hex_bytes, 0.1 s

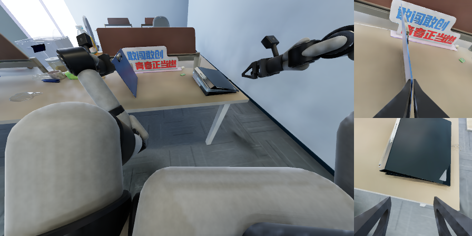R 344 192 482, -27 61 74, 94 0 34, 54. L -322 176 531, 1 29 96, 95 -30 8, 3. Base. Camera 383, 0 72 69, 100 0 0

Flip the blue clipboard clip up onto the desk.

80080080080080080062B79682F82D7DA80D717FFF800800800
